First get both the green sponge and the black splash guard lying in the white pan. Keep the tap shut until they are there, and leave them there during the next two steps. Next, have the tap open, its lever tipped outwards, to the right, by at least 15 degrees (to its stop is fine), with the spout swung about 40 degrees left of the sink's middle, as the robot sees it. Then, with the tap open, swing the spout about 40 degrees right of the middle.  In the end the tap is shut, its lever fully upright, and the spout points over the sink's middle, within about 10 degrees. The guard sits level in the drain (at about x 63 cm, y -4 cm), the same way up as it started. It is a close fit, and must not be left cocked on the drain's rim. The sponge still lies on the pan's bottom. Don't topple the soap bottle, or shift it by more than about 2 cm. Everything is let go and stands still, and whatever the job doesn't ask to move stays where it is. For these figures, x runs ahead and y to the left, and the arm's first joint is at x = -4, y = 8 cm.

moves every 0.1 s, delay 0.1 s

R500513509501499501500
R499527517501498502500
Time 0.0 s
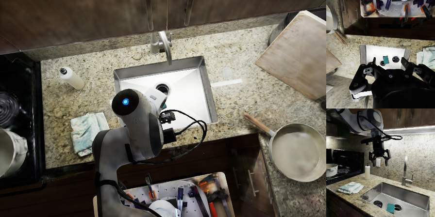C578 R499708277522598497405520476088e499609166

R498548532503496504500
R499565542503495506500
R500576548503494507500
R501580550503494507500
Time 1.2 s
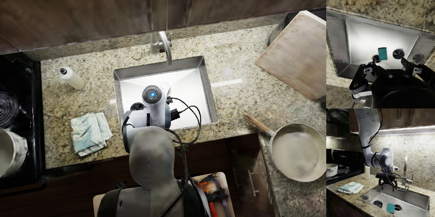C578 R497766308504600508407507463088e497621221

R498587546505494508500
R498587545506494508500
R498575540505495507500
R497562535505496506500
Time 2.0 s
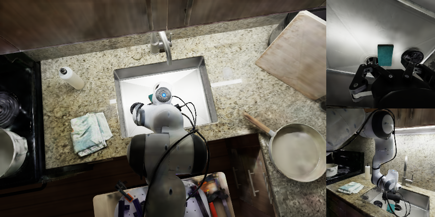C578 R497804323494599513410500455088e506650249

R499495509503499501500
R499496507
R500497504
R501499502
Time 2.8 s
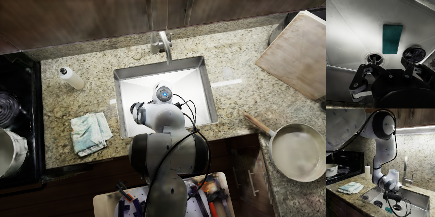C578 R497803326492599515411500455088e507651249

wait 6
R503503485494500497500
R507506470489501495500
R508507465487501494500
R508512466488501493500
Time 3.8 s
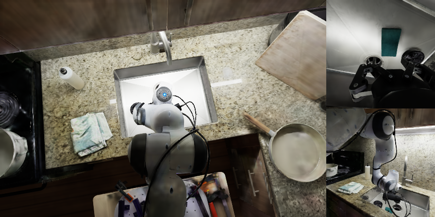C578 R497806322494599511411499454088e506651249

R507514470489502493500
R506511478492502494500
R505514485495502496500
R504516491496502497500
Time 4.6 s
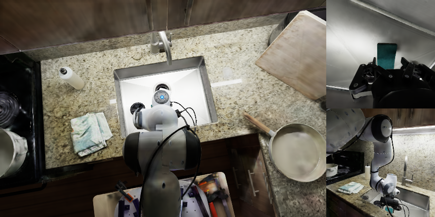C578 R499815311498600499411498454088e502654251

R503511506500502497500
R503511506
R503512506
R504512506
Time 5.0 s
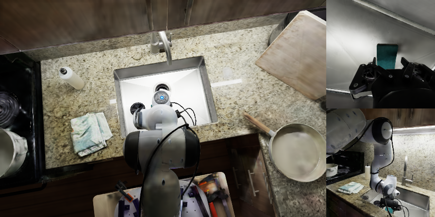C578 R498817311498600499411498454088e502657252

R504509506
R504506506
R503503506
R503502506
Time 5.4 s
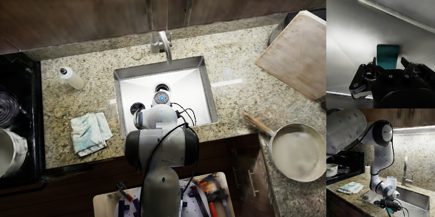C578 R499819311498600499411498455088e501658253

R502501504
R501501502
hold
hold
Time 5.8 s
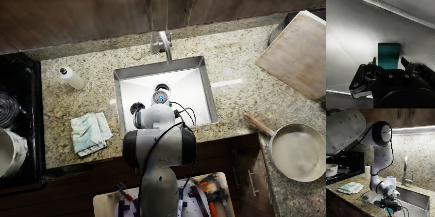C578 R499819313500600500410500456088e500659254

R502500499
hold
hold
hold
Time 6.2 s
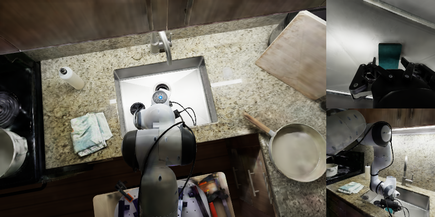C578 R499820313501600500411501455088e500659254

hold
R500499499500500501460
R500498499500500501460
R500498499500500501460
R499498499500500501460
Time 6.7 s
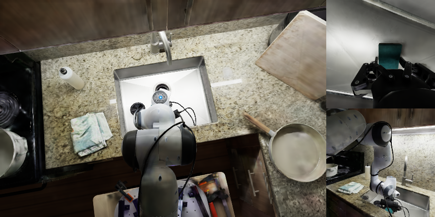C578 R500820313501600500410501455072e500659254

R499499499500499501460
R499499499500499501460
R499499499500499501460
R499499499500499501460
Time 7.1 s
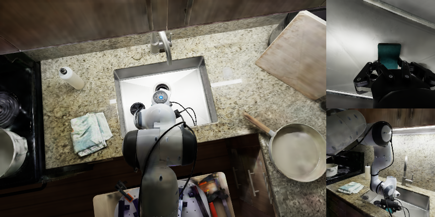C578 R500820313500600500410500456060e500659254

R499499499
R499499499
R499499499
hold
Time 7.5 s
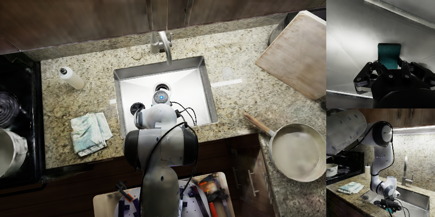C578 R499820313500600500411500455060e501659254

hold
hold
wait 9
R501482499
R503466499
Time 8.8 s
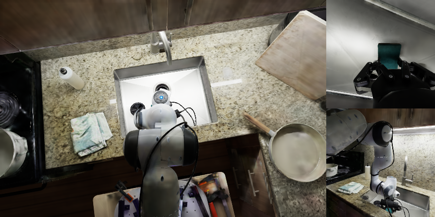C578 R499819312500600500411500455060e501658253

R517445495500508500490
R530429490499516500490
R544420484499523500490
R551418479499527500490
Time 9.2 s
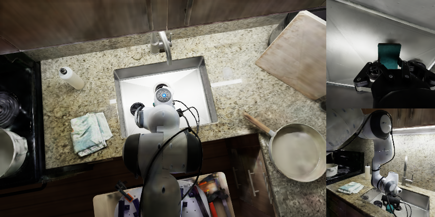C578 R506804312500600500407500463060e504646246

R554420476499530500490
R554423475499531500490
R557430475499531500490
R560435476500532500490
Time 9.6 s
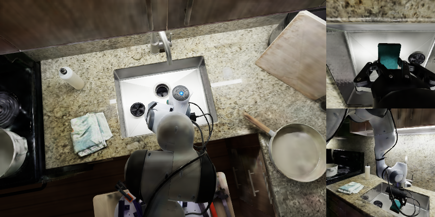C578 R524782306500600500400500490060e508630233

R566445476500532500490
R570453476500532500490
R574464476500532500490
R577472477501532501490
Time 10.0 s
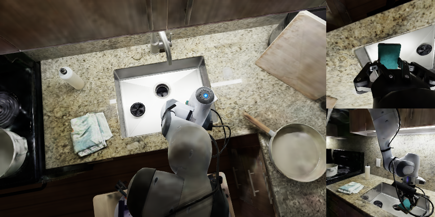C578 R546767298501600499402501520060e511622222

R579480478501531501490
R580485480501531500490
R582488483500531500490
R584488487500530500490
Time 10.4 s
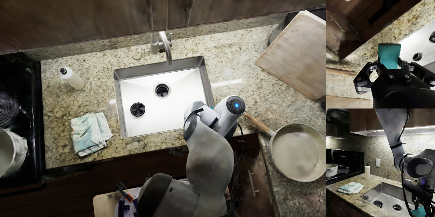C578 R568762288500600499411500545060e516620217

R586490489500530500490
R589492491500530500490
R591495491500530500490
R593497491500530500490
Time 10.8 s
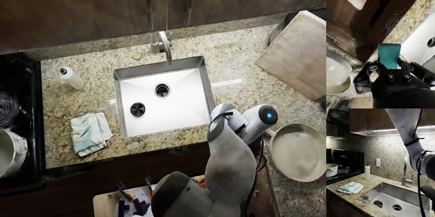C578 R591757280499600500427500568060e522621216

R594499492499530499490
R595500492499529499490
R596503492499529499490
R597506492499529500490
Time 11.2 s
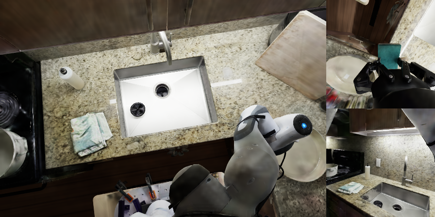C578 R620754271499600501452499588060e533628219

R598512492499530500490
R599516492498530499490
R599522493498529499490
R598526494498528499490
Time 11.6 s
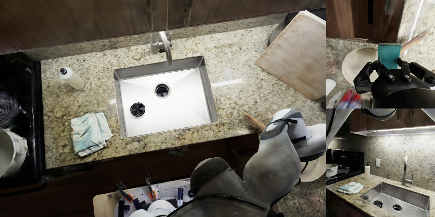C578 R646755262499600501480499598060e546639221

R585526498499524499490
R572525502499520499490
R548519509499513499490
R529513515499507499490
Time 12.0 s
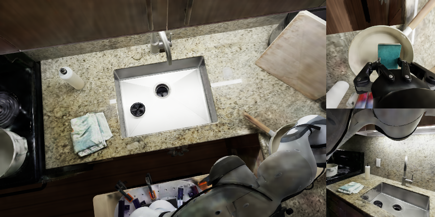C578 R666761256499600501502499600060e557652221

R515508519499503499490
R509505519
R506503516
R505504514
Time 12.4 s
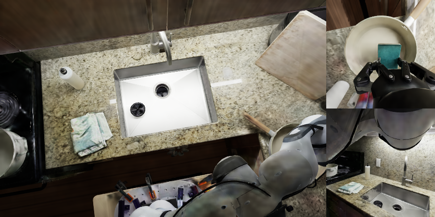C578 R669762258499600501504500600060e561658222

R505503511
R505501509
R504499506
R503497503
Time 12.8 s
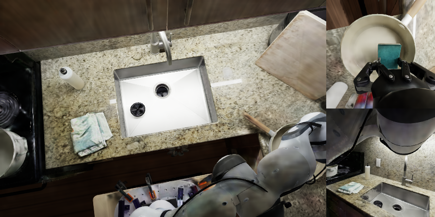C578 R670763261499600500505500600060e561661223

R501497500
R500498498
R499499498
R498500499
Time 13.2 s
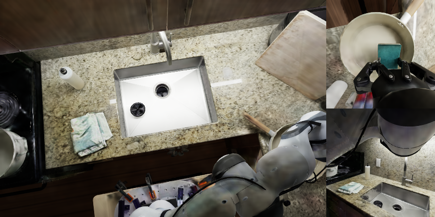C578 R670763261500600500505500600060e561662223

R498500499
R498500499
R498500499
R498500499
R498500499
R498500499
R498500499
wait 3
R499498501
R499498501
R501506501
R502514502
R503525502
R506535503
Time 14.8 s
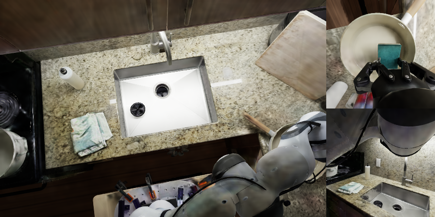C578 R669765261499600500505501600060e562662223

R508539503
R510539503
R512531504
R513523505
